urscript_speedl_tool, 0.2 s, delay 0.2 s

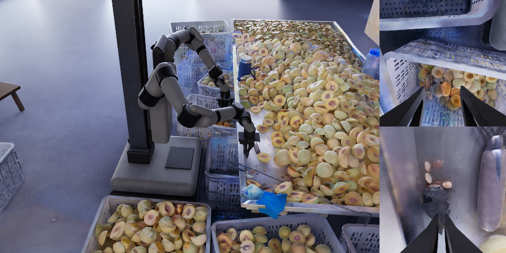R 289 1045 1315, 0 100 0, 100 0 -8, 7. L 215 1036 1694, 10 100 -1, -99 10 11, 41. Base. Camera 1461, 0 56 83, 100 0 0

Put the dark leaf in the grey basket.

speedl(in_tool([0.001, -0.003, 0.013, 0.01, 0.00, 0.02]), a=5) # right
rq_move(234) # right
speedl(in_tool([0.000, 0.000, 0.000, 0.00, 0.00, 0.00]), a=5) # left
rq_move(133) # left
set_base([0.000, 0.000, 0.00])
